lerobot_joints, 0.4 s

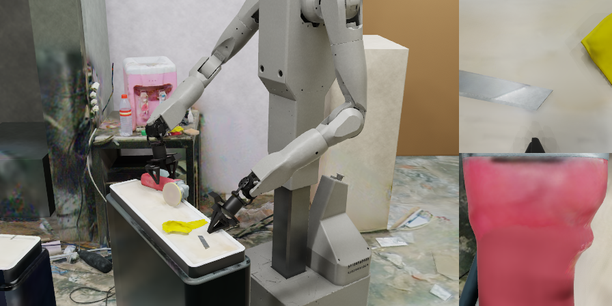R joints -24 -35 52 69 30 3 61, 517 -207 743, -5 26 -96, 93 36 5, 89. L joints -5 13 -21 -69 22 6 -14, 536 199 694, 80 1 -59, 1 -100 0, 0. Torso joints -135. Base. Camera 1322 1561 1559, -50 -79 -34, -84 54 0
{"right_j1.pos": -24.1, "right_j2.pos": -35.1, "right_j3.pos": 51.9, "right_j4.pos": 68.6, "right_j5.pos": 29.8, "right_j6.pos": 2.9, "right_j7.pos": 61.5, "right_grip.pos": 99, "left_j1.pos": -4.5, "left_j2.pos": 13.2, "left_j3.pos": -20.5, "left_j4.pos": -68.8, "left_j5.pos": 21.9, "left_j6.pos": 5.6, "left_j7.pos": -14.4, "left_grip.pos": 0, "t1.pos": -135.0, "forward.pos": 0.0, "left.pos": 0.0, "turn_left.pos": 0.0}

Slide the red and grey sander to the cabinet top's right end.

{"right_j1.pos": -24.1, "right_j2.pos": -33.9, "right_j3.pos": 52.3, "right_j4.pos": 66.1, "right_j5.pos": 30.3, "right_j6.pos": 4.0, "right_j7.pos": 60.3, "right_grip.pos": 99, "left_j1.pos": -4.5, "left_j2.pos": 13.1, "left_j3.pos": -20.8, "left_j4.pos": -68.1, "left_j5.pos": 21.8, "left_j6.pos": 4.7, "left_j7.pos": -14.2, "left_grip.pos": 0, "t1.pos": -135.0, "forward.pos": -0.1, "left.pos": 0.1, "turn_left.pos": 0.0}
